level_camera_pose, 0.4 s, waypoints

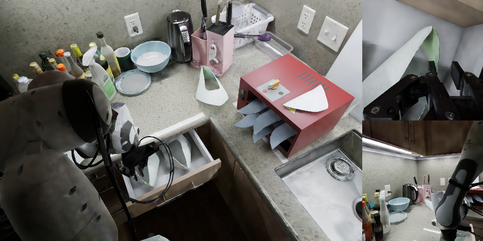R -269 901 426, 5 95 -31, -72 -18 -67, 27. Camera 862, -8 79 61, 99 10 0
R433725357505595469428482433027

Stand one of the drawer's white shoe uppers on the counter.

R433734357504595471429482432027
